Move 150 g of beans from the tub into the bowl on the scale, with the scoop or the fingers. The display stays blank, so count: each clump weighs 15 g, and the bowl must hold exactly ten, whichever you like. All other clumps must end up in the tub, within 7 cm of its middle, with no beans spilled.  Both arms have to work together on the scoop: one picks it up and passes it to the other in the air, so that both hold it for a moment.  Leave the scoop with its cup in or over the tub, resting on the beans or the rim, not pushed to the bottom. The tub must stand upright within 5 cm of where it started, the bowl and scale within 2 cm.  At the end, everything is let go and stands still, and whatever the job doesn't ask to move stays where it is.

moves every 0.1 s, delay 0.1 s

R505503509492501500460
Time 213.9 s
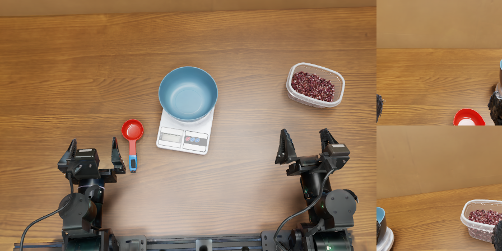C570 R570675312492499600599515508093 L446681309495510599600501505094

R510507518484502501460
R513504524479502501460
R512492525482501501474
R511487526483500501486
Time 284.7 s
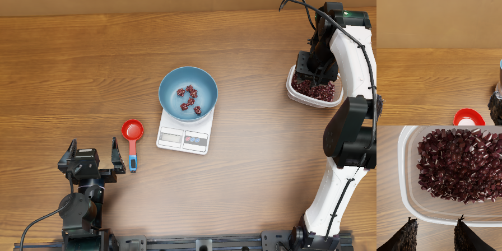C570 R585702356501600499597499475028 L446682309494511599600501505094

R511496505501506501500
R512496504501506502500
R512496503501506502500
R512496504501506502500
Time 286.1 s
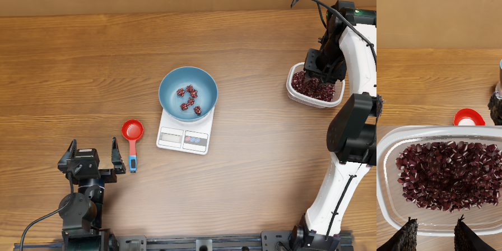C570 R591703357501600499595499467028 L446682309494511599600501505094

R499498500
hold
hold
R499508499498500502500
R498518497496500502500
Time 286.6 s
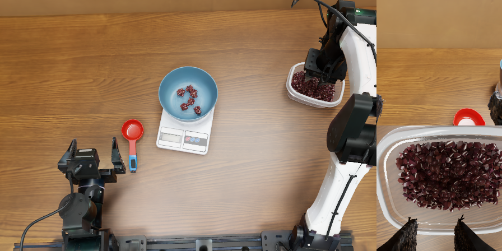C570 R591703357500600499594499467028 L446682309494511599600501505094

R498527496494500503500
R497534495492501503500
R497537494493501502500
R498537494495500502500
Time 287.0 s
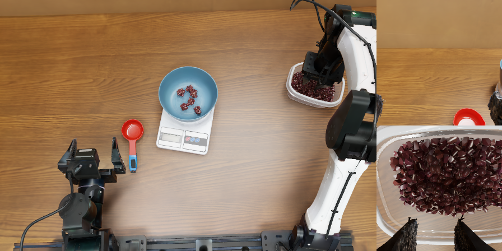C570 R591708357498600494594500466028 L446682309494511599600501505094

R498533493496500501500
R498530492496500501500
R500530494497500500500
R503530496499500500500
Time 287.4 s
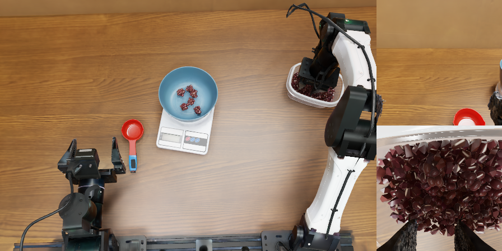C570 R591715357497600494594500466028 L446682309494511599600501505094

R505530497499500499500
R507529496499500499500
R509527495499499499500
R510526494498499499500
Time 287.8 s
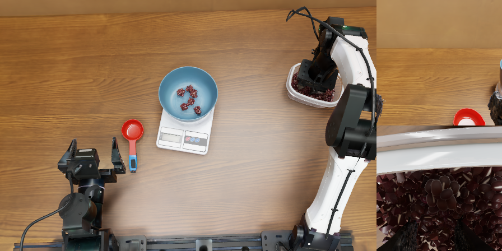C570 R592720359498600499594501465028 L446682309494511599600501505094

R511524493498499499500
R511524492498498498500
R510523492498498498500
R510521493498498498500
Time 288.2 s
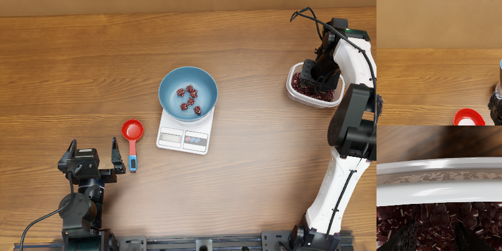C570 R595721361498600503593502464028 L446682309494511599600501505094

R511519494499498498500
R512517495499498497500
R512516496500499497500
R513514498500499496500
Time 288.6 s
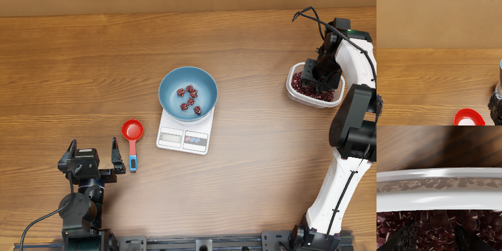C570 R595721362498600505594503465028 L446682309494511599600501505094

R512515497500499496500
R511515496499499496500
R511515496499499496500
R511515496499499496500
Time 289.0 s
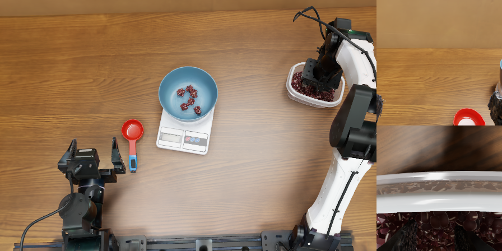C570 R596721362498600506594504465028 L446682309494511599600501505094

R511515496498499496494
R511515496498499496494
R511515496499499496488
R510515496499499496488
R509515495498499496489
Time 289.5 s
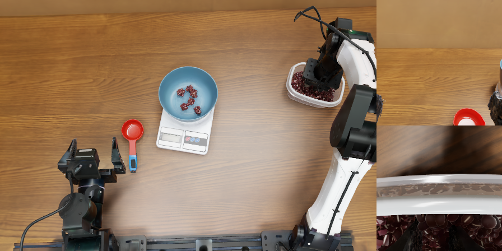C570 R596721363499600507594504465017 L446682309494511599600501505094

R508515494497499497491
R509515494497499497494
R508513494497499497495
R505508494497499497504
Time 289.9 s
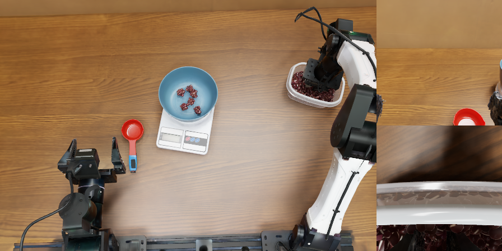C570 R597722363499600507594504465015 L446682309494511599600501505094

R502503494497500497500
R502491494498500498500
R502480495498500498500
R501462495
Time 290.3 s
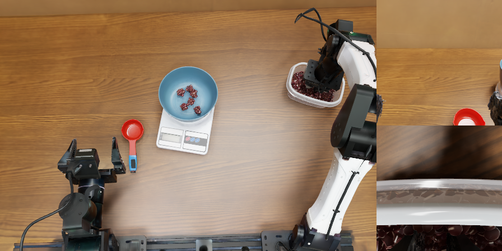C570 R598722362500600506594502466015 L446682309494511599600501505094

R501446498
R499434502504500499500
R498426506507499499500
R496428505508499499500
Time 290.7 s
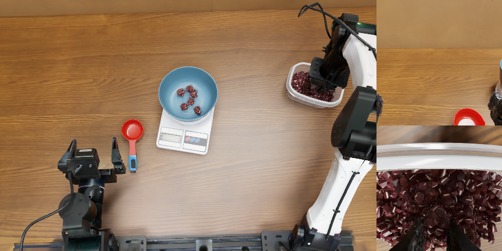C570 R599714358501600498594499465015 L446682309494511599600501505094

R495430506509499499500
R495445505509499499500
R495459505509499499500
R494469503507499500500
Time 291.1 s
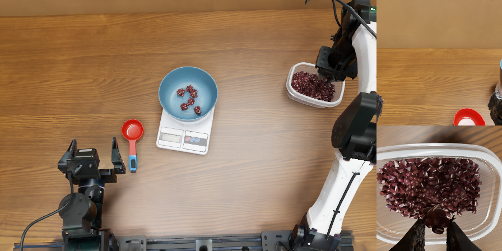C570 R599702359502600500594498465015 L446682309494511599600501505094

R493470502506499500500
R493471502506499500500
R493471502506499500500
R494473503506499500500
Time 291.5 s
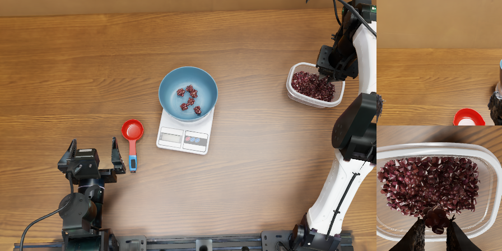C570 R599700359502600501594498465015 L446682309494511599600501505094

R495480503505500500500
R496491502
R496500500
R496504500
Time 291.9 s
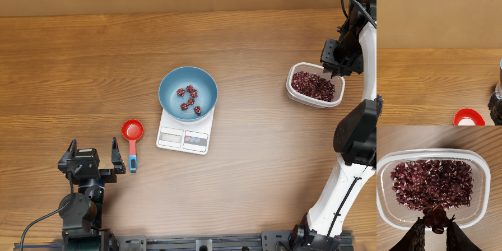C570 R599693359503600506594499465015 L446682309494511599600501505094

R497504500
R497504500
R498504500
R498504500
R499504500
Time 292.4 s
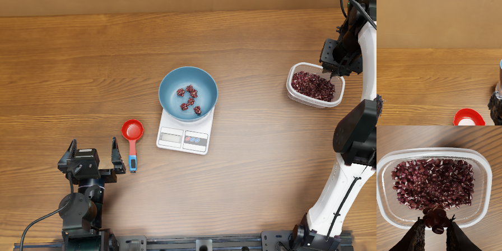C570 R599693359503600506594499465015 L446682309494511599600501505094

R500504500
R500503500
R500503500
R488502498500497501500
R476500497500493501500
R466499494500491501500
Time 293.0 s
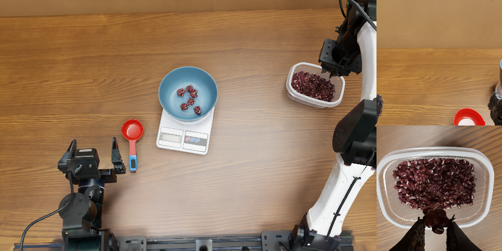C570 R597694359503600505594499466015 L446682309494511599600501505094

R463492495503490500500
R464486495504490500500
R466485495505490500500
R467487495505490500500
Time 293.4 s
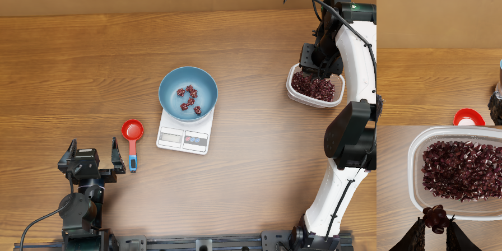C570 R584694358501600505597500477015 L446682309494511599600501505094

R467490494504490500500
R467491494503490500500
R467491494503490500500
R467491494504490500500
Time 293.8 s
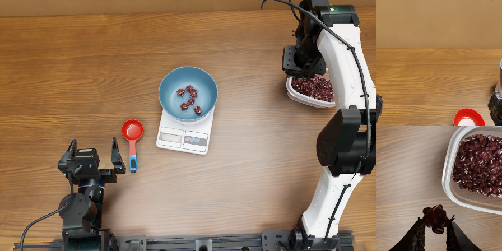C570 R572693356500600507599500487015 L446682309494511599600501505094

R467491494504491500500
R464491494504490500500
R461491494504489501500
R459492494504489501500
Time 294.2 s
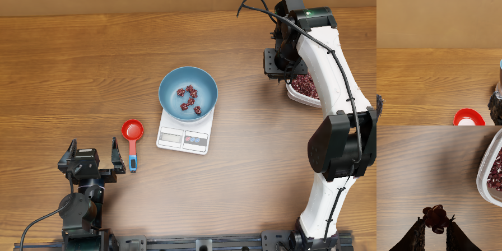C570 R560692355499600508600501499015 L446682309494511599600501505094

R470492495504492501500
R470492495504492500500
R468492495504492500500
R462492495504490500500
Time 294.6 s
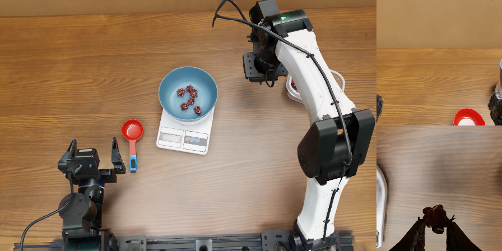C570 R547692353498600509599501510015 L446682309494511599600501505094

R470492497504492500500
R470492500505492501500
R468494501505492501500
R462495502505490501500
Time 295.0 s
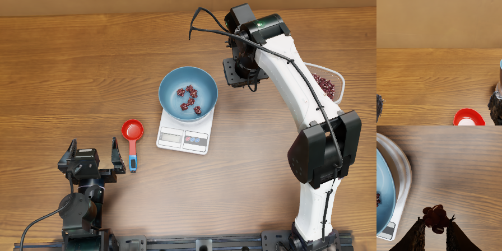C570 R536691350496599510598502520015 L446682309494511599600501505094

R468497503504492500500
R467502502503492499500
R467507501502491499500
R462508500501490499500
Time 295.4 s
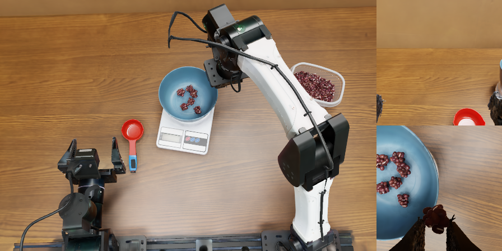C570 R523688350493599515595502531015 L446682309494511599600501505094

R470506500501492498500
R473506500501492498500
R474506500501492498500
R471510501502491498500
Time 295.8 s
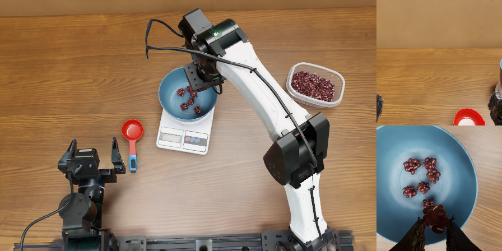C570 R511688349490598516592503540015 L446682309494511599600501505094

R468514499503490499500
R474523498502491497500
R478529502501492497500
R489538503500495496500
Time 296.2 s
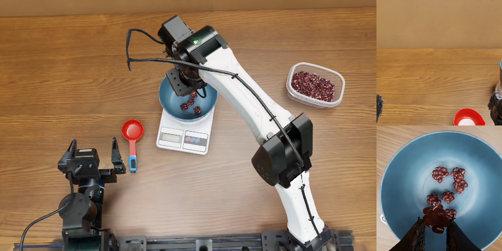C570 R500691347487598517587503548015 L446682309494511599600501505094

R495545504500497496500
R503547501499498495500
R506547499498499495500
R506541499499499495500
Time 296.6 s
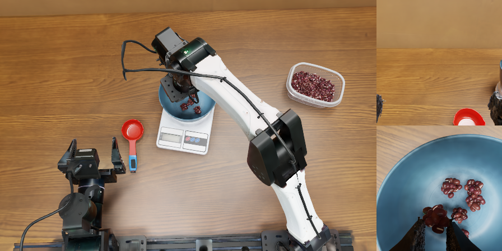C570 R497702348486598517586503551015 L446682309494511599600501505094

R506536499499499496500
R507526498499499496500
R507519498499499495500
R505514500500499496514
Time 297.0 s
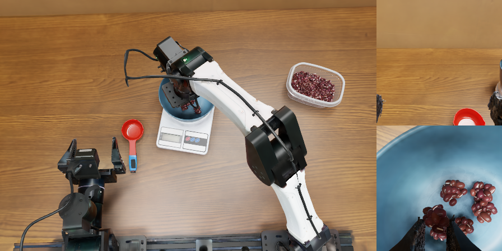C570 R497709347487598516586503551015 L446682309494511599600501505094

R505513501500499496514
R505513500500499496509
R505512500500499496500
R505512500500499496500
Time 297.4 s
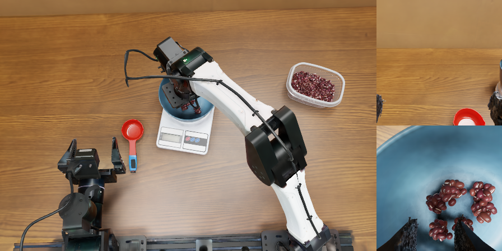C570 R497709348488598517586502551028 L446682309494511599600501505094

R504510500
R502494500
R501479500
R498465501
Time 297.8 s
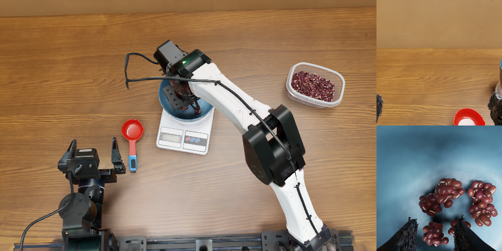C570 R499711347491598515586499551028 L446682309494511599600501505094

R495456506502500503500
R494455506504500504500
R495458505504500504500
R501460504504502505500
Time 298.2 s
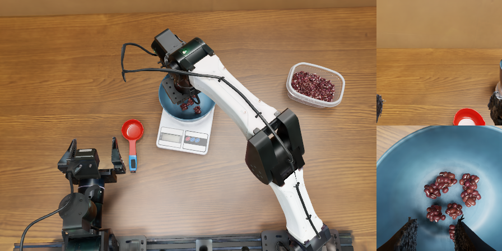C570 R499700347491598516586499552028 L446682309494511599600501505094

R504457505505504506500
R515461504504506505500
R523458505503509505500
R533461507501511504500
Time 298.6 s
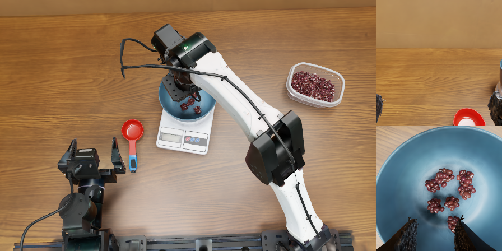C570 R500696347492598515586499551028 L446682309494511599600501505094

R538464508500513504500
R540468509501514504500
R542470507501514504500
R545473504500515504500
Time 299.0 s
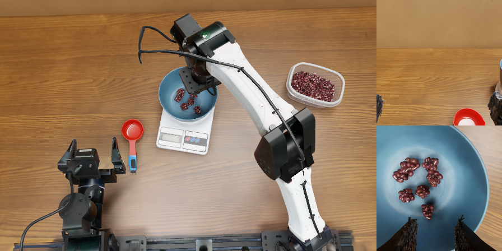C570 R512694349496599512591499541028 L446682309494511599600501505094

R534476501500512504500
R534479500500511504500
R537481499500512504500
R544480500500514504500
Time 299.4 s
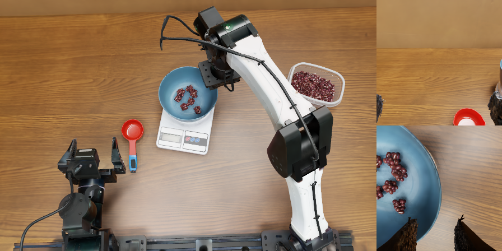C570 R524694351499600510595498530028 L446682309494511599600501505094

R534478501501512504500
R529478501502510505500
R528480499502510505500
R533482499501511505500
